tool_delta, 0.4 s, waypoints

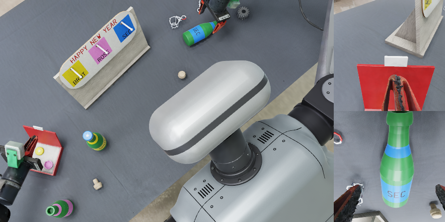R 141 979 561, -22 97 -12, 49 0 -87, 78. L -401 940 140, 20 39 90, 98 0 -21, 0. Camera 1064, 0 97 24, 100 0 0

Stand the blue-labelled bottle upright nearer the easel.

R500501559500500500500 L500500500
